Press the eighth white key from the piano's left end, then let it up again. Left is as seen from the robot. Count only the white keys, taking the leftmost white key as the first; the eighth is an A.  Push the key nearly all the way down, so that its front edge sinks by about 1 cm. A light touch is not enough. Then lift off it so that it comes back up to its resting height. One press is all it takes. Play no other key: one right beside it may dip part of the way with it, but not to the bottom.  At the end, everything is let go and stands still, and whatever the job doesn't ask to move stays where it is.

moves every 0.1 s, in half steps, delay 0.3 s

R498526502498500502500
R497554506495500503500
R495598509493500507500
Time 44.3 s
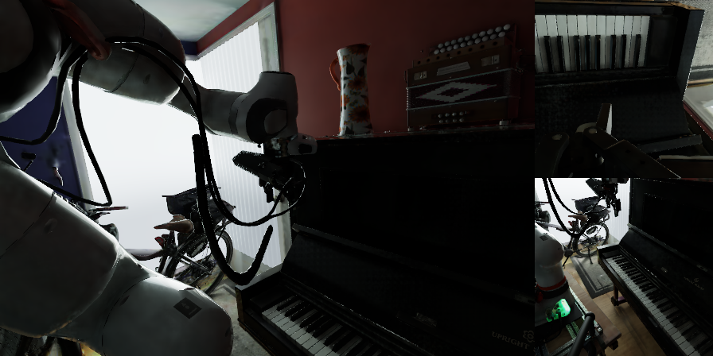C510 R505553424496595531437473573088e438478306

R493632517493500509500
R491654521492500511500
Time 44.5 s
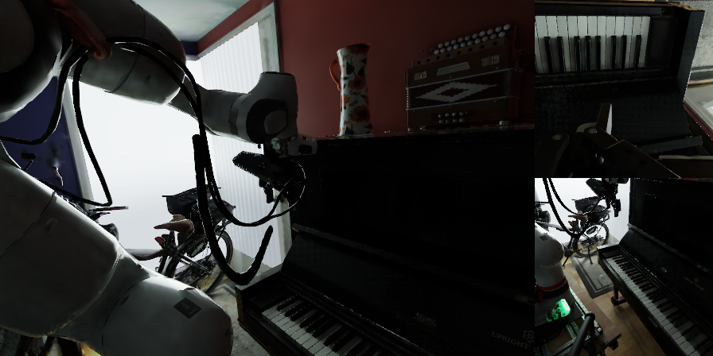C510 R505555424495595530438473573088e439477307

R490662523492498511500
R492664523490498511500
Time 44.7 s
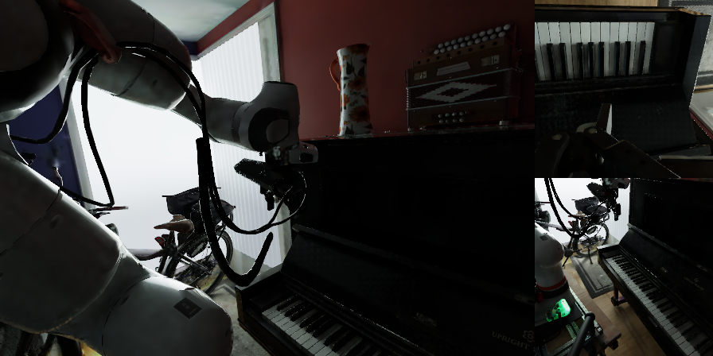C510 R504563424493596528438474574088e441476310

R493662521490498511500
R495660521490498511500
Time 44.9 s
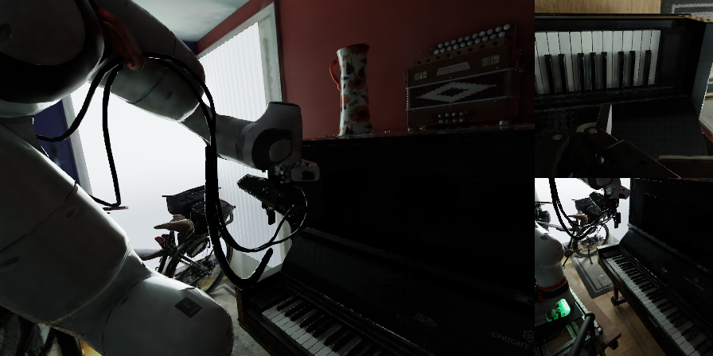C510 R504579425490597524440475576088e446474317

R495660521492498511500
R497662522492500511500
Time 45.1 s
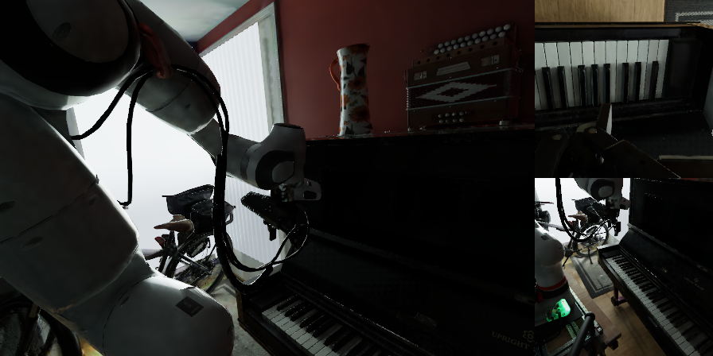C510 R503591425487597521440476576088e452473324

R497664520492500511500
R499660518490498511500
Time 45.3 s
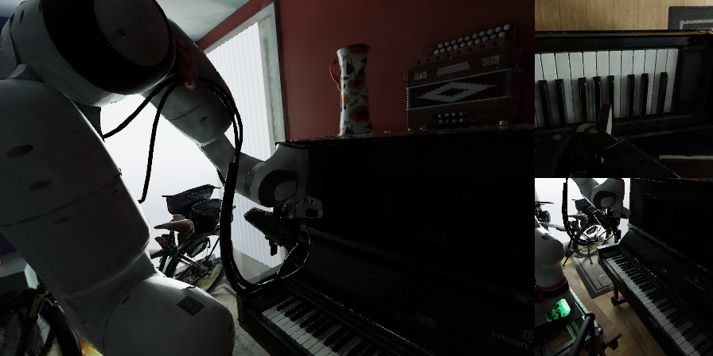C510 R502600426485597519441476577088e456473331

R503654521491498509500
R506636525493498509500
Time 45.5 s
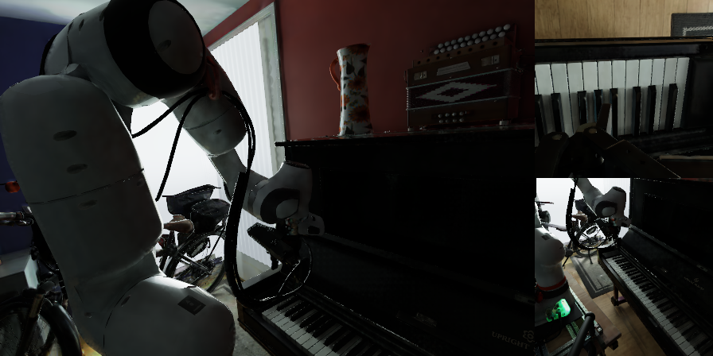C510 R501615426482597516442477578088e463474343

R506620525495500507500
R506592525
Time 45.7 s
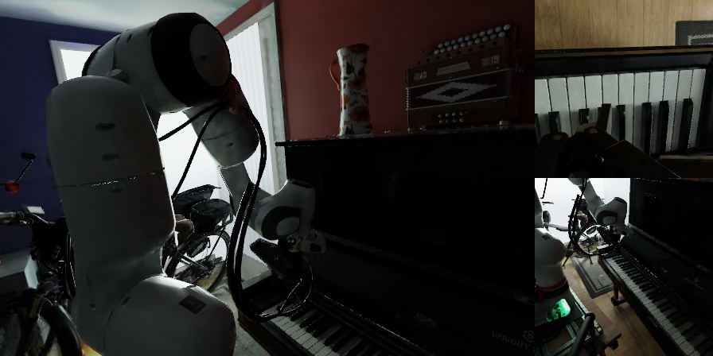C510 R501623425480597513442478578088e468477350

R506568523
R507538521
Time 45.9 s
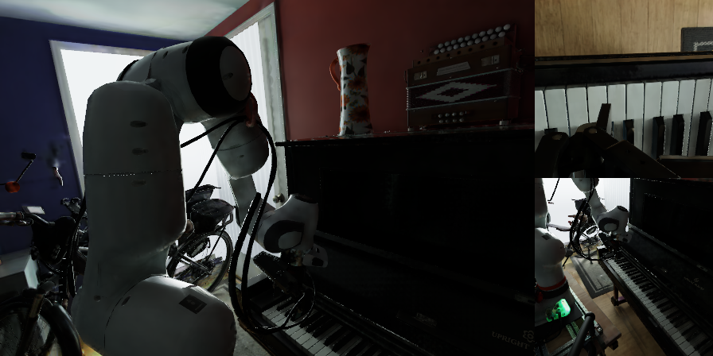C510 R501633426478597510442478579088e472480358

R505516519
R506502515
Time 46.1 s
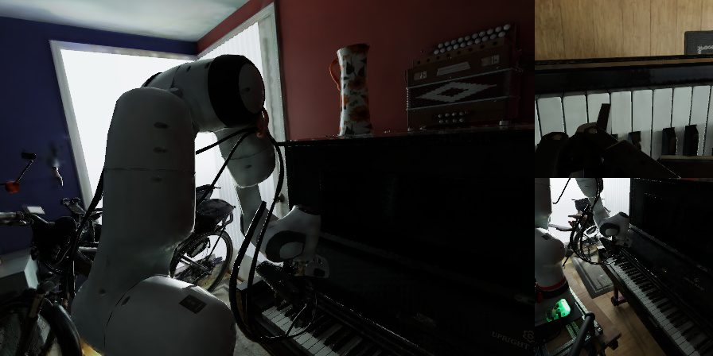C510 R501640426477597509443479579088e476483363

R506496513
R505496509
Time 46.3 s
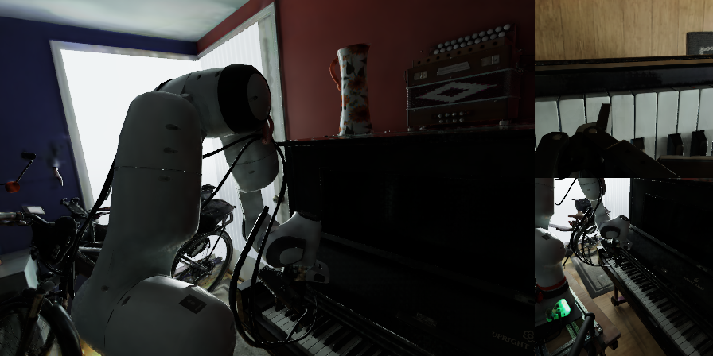C510 R501642427476597509443479579088e477485366

R504498503
hold
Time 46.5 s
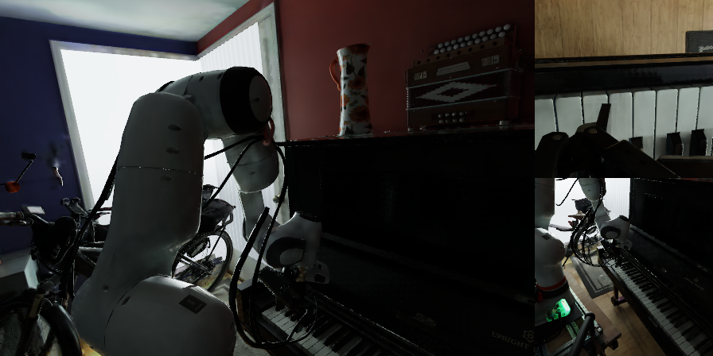C510 R501642428477597510443478579088e477485366

hold
hold
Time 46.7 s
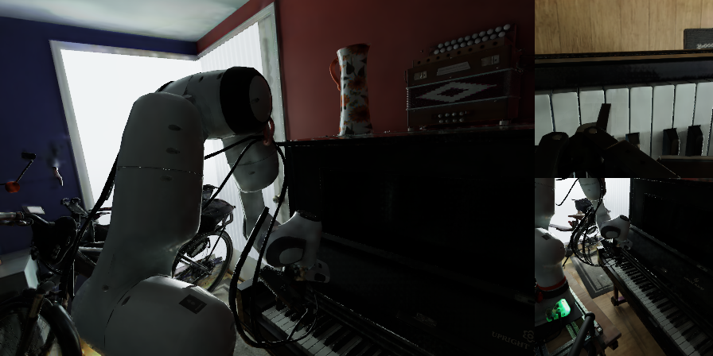C510 R502641429477597511443478579088e477485366

hold
R502506498
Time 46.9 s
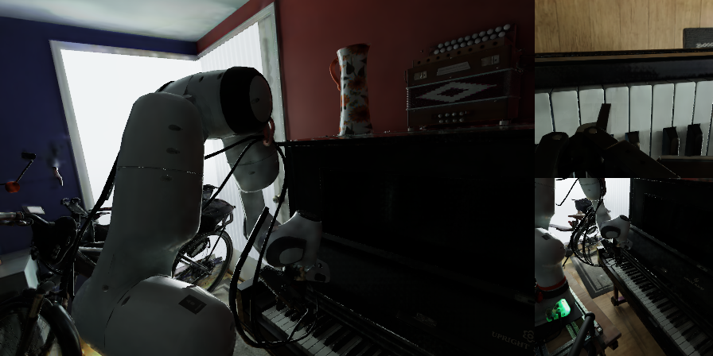C510 R502641429477597511443477579088e477485366

R507512497
R509518497
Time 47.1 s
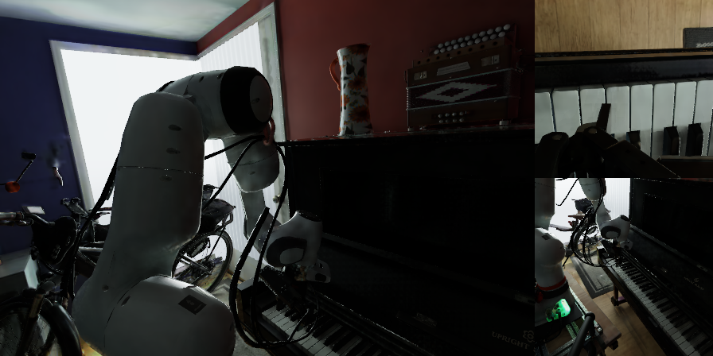C510 R502641429477597511443477579088e477485366

R510522498
R508524499
R506526503
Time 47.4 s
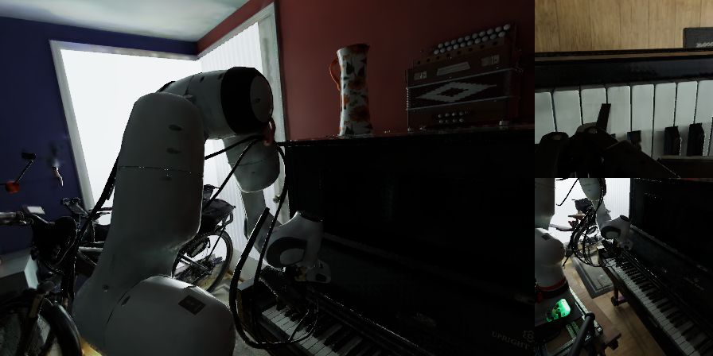C510 R502642428477597511443477579088e478486366

R503528505
R501528504
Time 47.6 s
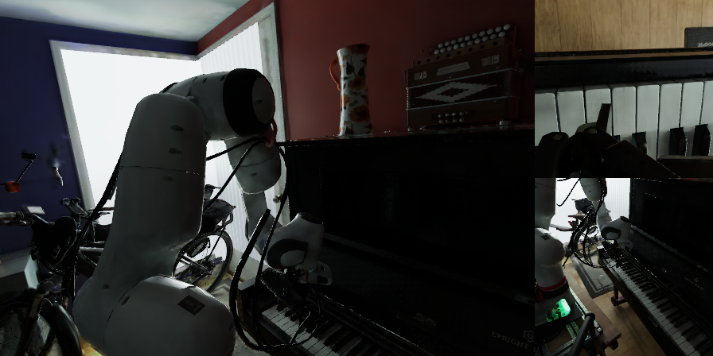C510 R503644428477597511443477579088e479486367

R501522504
R501518504
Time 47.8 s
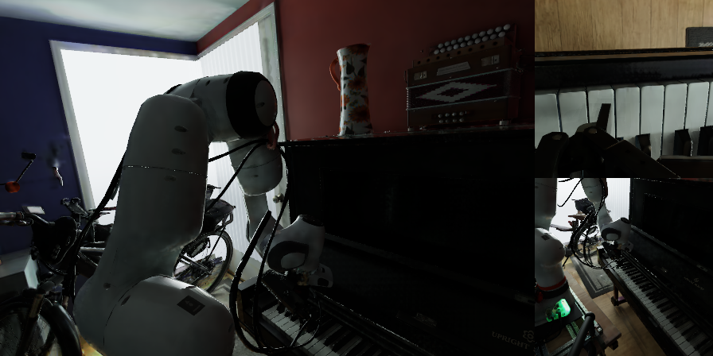C510 R503645427477597511443477579088e480487368

R503516505
R503514505
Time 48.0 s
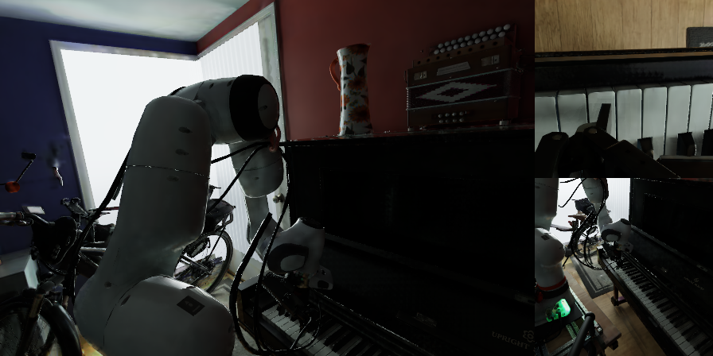C510 R503647427477597511443478579088e480488369

R503514505
R501514504
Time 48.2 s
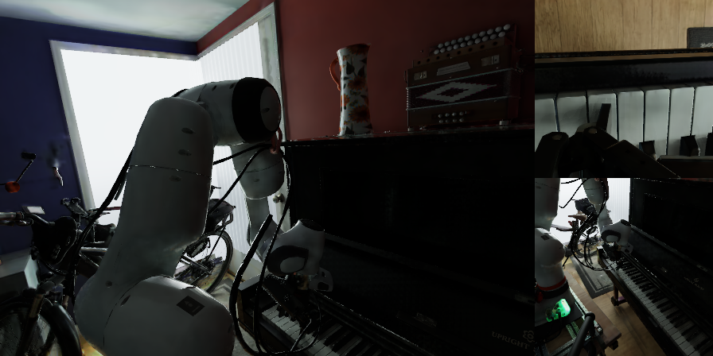C510 R503648428477597511443478579088e481489370

R501512504
R502510502
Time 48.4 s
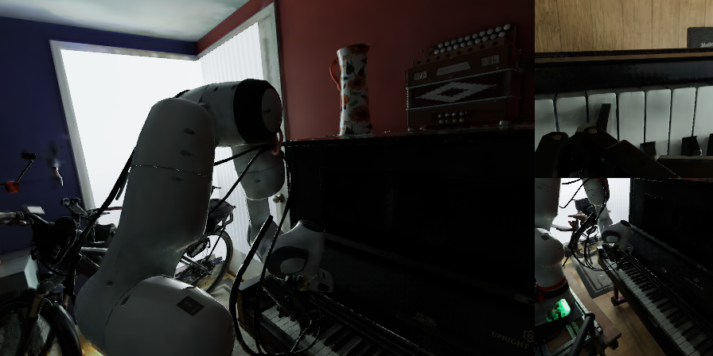C510 R503649428477597511443477579088e481489371

R502510502
R502510502
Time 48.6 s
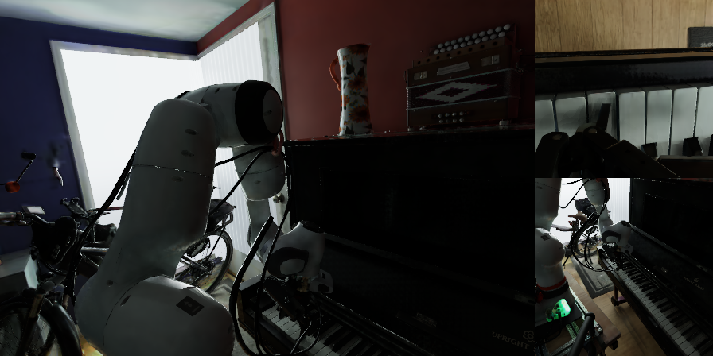C510 R503649428477597511443477579088e482490371

R502510502
R504508503
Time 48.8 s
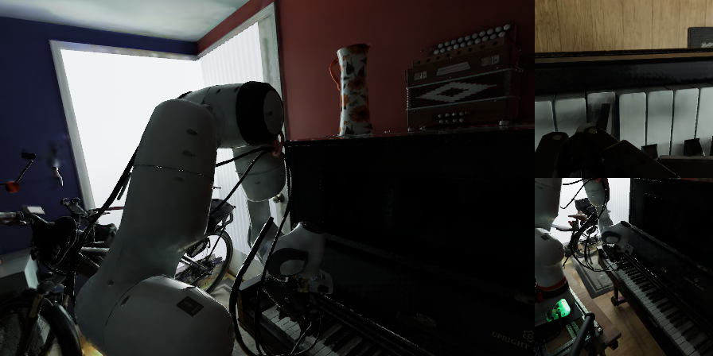C510 R503650428477597511443477579088e482490371

R504506503
R504506503
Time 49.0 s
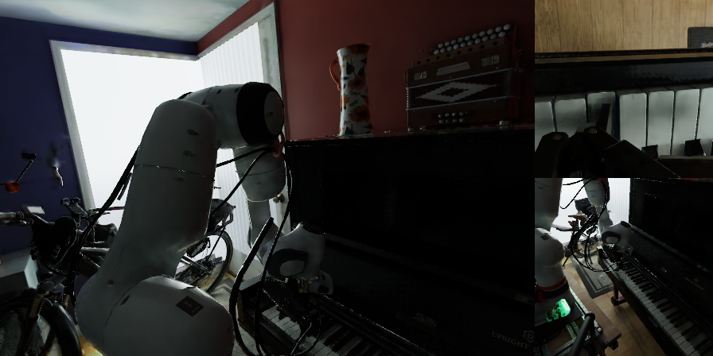C510 R503650428477597511443477579088e482490371

R502506502
R502504502
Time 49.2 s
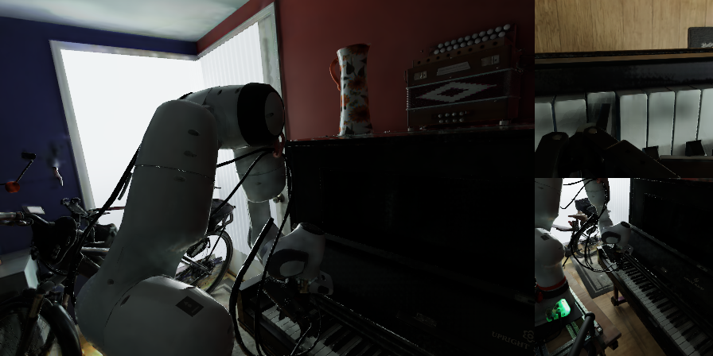C510 R503650428477597511443477579088e482490372

R502504502
hold
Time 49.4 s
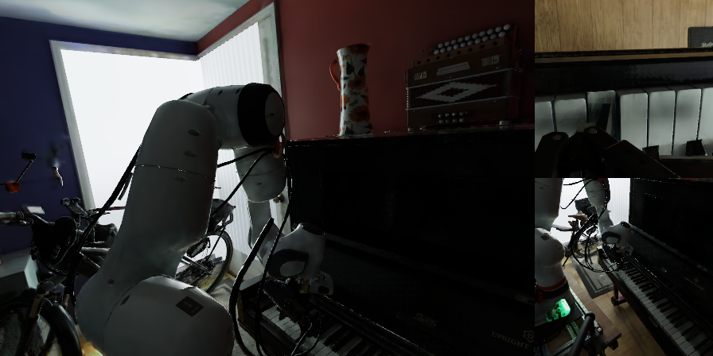C510 R503650428477597511443477579088e482490372

hold
hold
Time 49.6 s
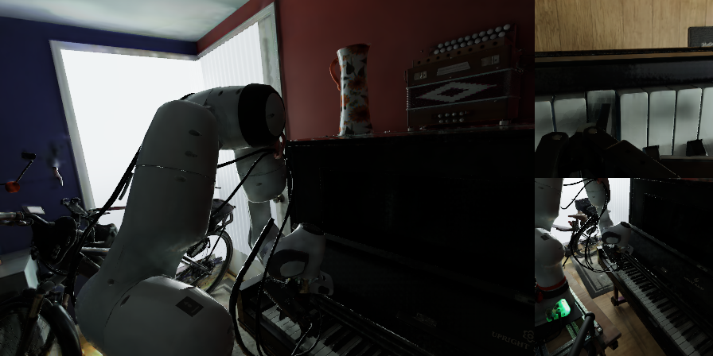C510 R503651428477597511443477579088e482491372

R500488500
R500474500
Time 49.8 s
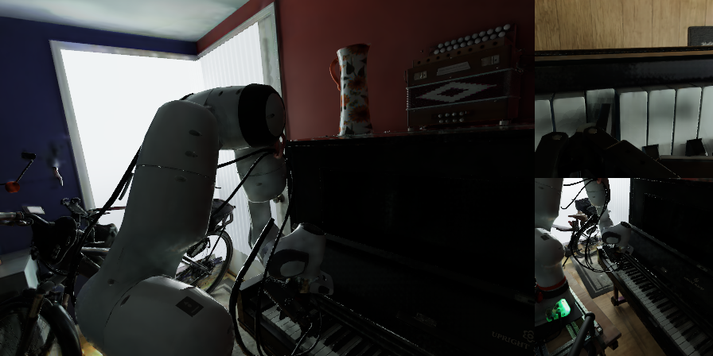C510 R504650428477597511443477579089e482491372

R498448498
R497420495
R488392488
R475372476
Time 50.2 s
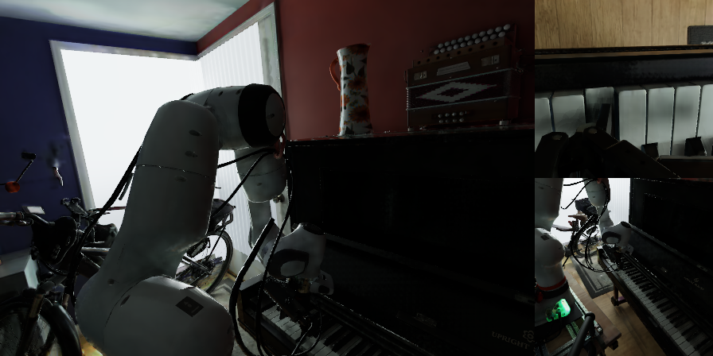C510 R504649429477597512442477578089e482490371

R463372464
R453380452
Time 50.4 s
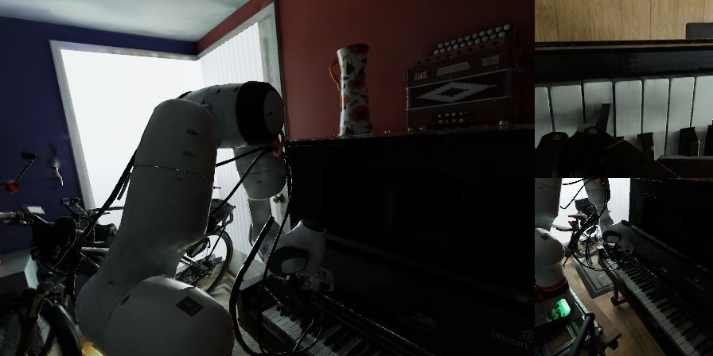C510 R505644431477597513442476578089e480487368

R453404450494500501500
R457426451494500501500
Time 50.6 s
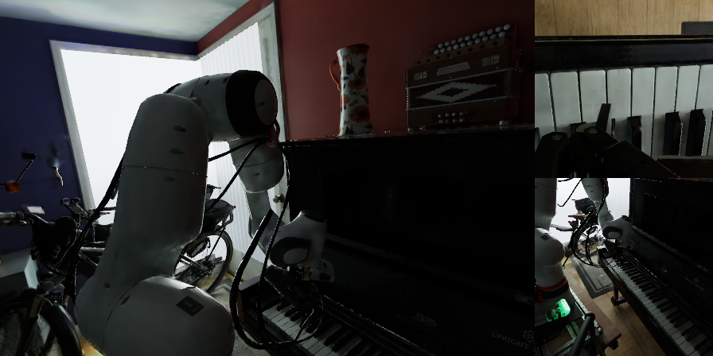C510 R504636431477596513442476578089e476483363

R466450456494500501500
R474468461494502501500
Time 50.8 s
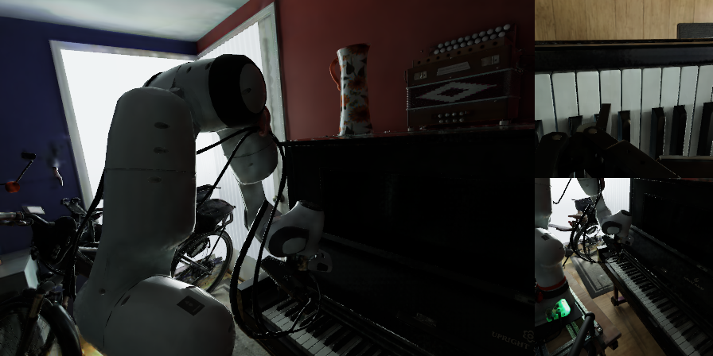C510 R502630429477596514442475578089e473480358

R479478468491502503500
R482482473491502503500
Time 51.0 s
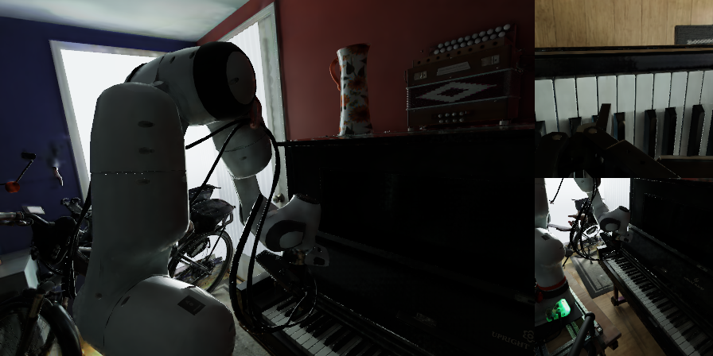C510 R501628428477596514442475577089e471479355

R484482475494500501500
R483482477494500501500
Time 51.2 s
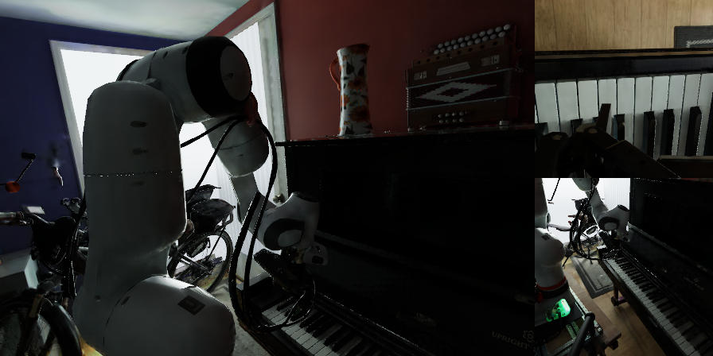C510 R501627427477596514442475578089e470478354

R485482479
R488484486
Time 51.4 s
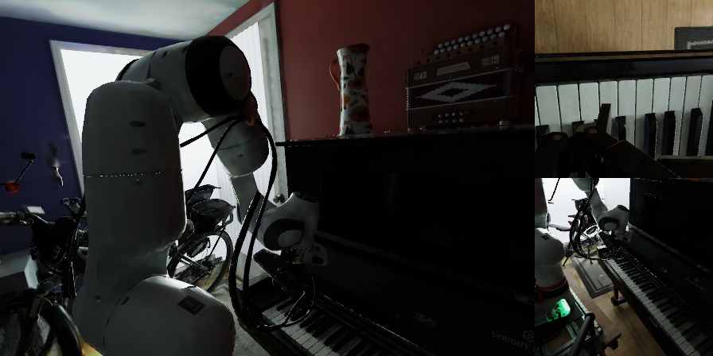C510 R500627426477597512442476578089e470478354

R493490491
R499496496
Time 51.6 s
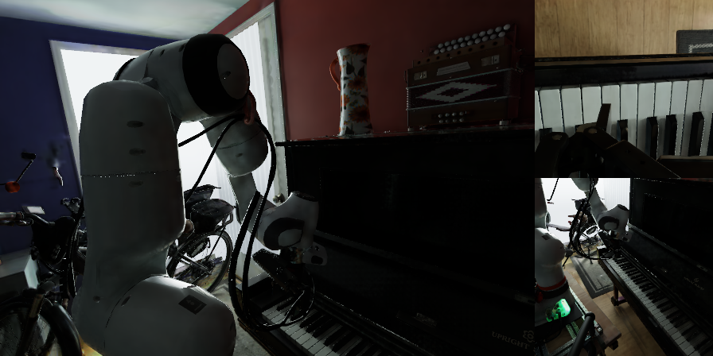C510 R499626425477597511442477578089e469477352

hold
R502504502
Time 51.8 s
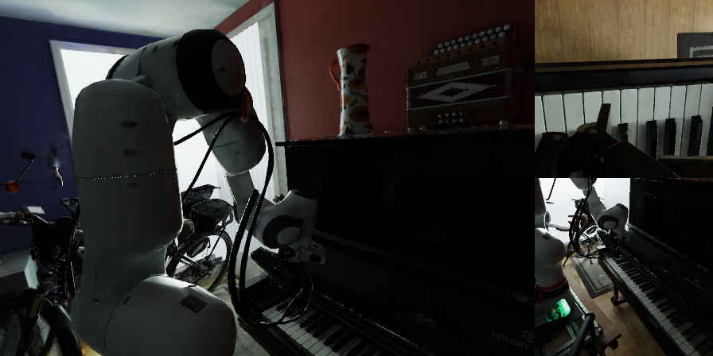C510 R498625424477597511442477578089e468477351

R502504502
R501504504
